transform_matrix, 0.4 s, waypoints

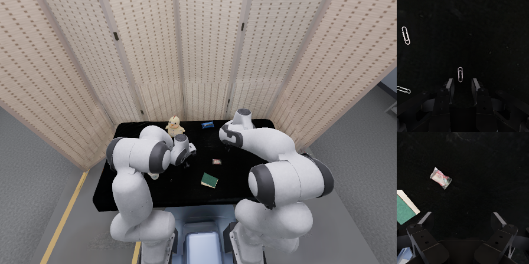R 479 -212 210, 0 0 -100, 53 -85 0, 85. L 440 121 39, -1 -1 -100, -86 -51 1, 28. Camera -120 33 1109, 63 -1 -78, -1 -100 1
right matrix: 0.846 0.534 -0.001 0.479 0.534 -0.846 0.000 -0.212 -0.001 0.000 -1.000 0.210; gripper: 0.085
left matrix: 0.514 -0.858 -0.006 0.440 -0.858 -0.514 -0.006 0.121 0.002 0.008 -1.000 0.039; gripper: 0.028

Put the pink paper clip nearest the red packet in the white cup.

right matrix: 0.845 0.534 -0.001 0.480 0.534 -0.845 0.000 -0.212 -0.001 -0.001 -1.000 0.210
left matrix: 0.536 -0.844 -0.002 0.450 -0.844 -0.536 0.002 0.115 -0.003 0.000 -1.000 0.020
